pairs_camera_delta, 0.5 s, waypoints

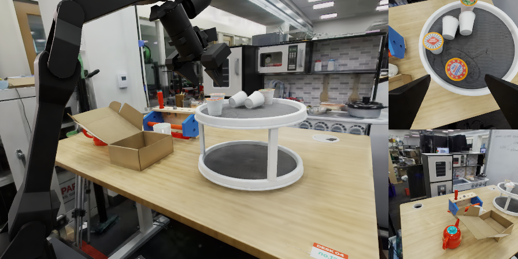R 33 -123 577, 46 69 56, 64 18 -74, 86. Camera 318, -7 -96 -29

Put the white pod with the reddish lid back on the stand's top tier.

done
